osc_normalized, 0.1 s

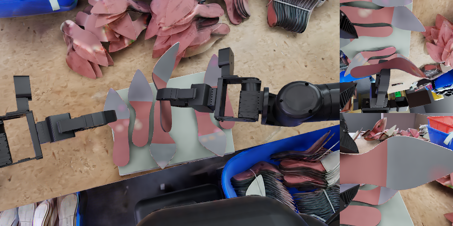R 382 -14 189, 38 79 -48, -6 -50 -87, 50. L 341 128 236, 16 -87 -46, -21 -49 85, 71. Camera 165 17 760, 29 -6 -96, -21 -98 0

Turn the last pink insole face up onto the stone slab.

[-0.004, -0.027, -0.038, -0.111, 0.010, -0.016, 0.41, 0.010, 0.023, 0.001, 0.092, -0.044, 0.020, -0.51]
